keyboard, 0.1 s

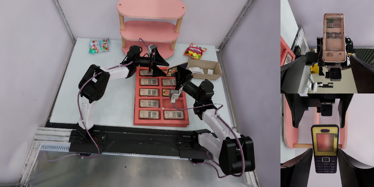R 207 693 505, -71 1 71, -1 -100 1, 48. L 147 706 533, 100 0 -9, 0 -100 0, 86. Camera 946, 1 88 47, 100 -2 0

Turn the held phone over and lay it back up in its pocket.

R> x43 L> d1 s2
